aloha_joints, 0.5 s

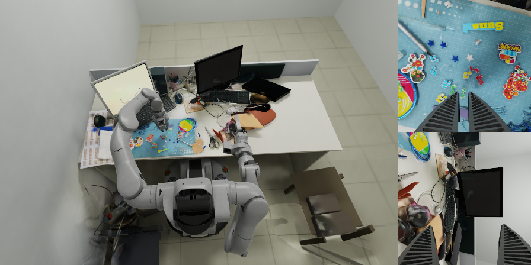R joints -126 13 10 -168 -82 16 56, 439 -240 286, 94 2 -33, 33 2 94, 119. L joints -13 23 133 -50 1 -51 -48, 578 213 40, 0 0 -100, -25 97 0, 16. Camera -189 -26 1308, 50 -1 -87, -4 -100 -2
[-0.227, 0.393, 2.329, -0.869, 0.019, -0.895, -0.845, 0.13, -2.201, 0.225, 0.182, -2.939, -1.433, 0.277, 0.973, 0.99]

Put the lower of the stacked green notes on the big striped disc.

[-0.177, 0.357, 2.321, -0.789, 0.146, -0.977, -0.727, 0.14, -2.201, 0.225, 0.182, -2.939, -1.433, 0.277, 0.973, 0.99]
